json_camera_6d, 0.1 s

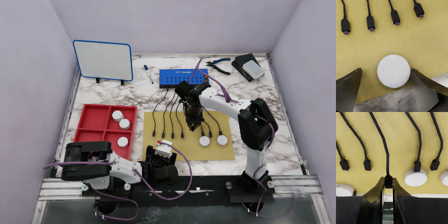R 113 65 984, 1 41 91, 100 -5 1, 12. L -20 189 965, 25 -55 80, 96 26 -12, 76. Camera 962, 0 -49 -87
{"right": {"position": [0.113, 0.065, 0.984], "rotation": [-0.050, -0.912, 0.407, 0.999, -0.051, 0.009], "gripper": 0.012}, "left": {"position": [-0.020, 0.189, 0.965], "rotation": [0.141, -0.794, -0.591, 0.958, 0.260, -0.121], "gripper": 0.076}}

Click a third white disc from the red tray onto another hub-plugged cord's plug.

{"right": {"position": [0.114, 0.065, 0.984], "rotation": [-0.050, -0.912, 0.407, 0.999, -0.051, 0.009], "gripper": 0.000}, "left": {"position": [-0.015, 0.187, 0.960], "rotation": [0.132, -0.787, -0.603, 0.956, 0.261, -0.131], "gripper": 0.077}}
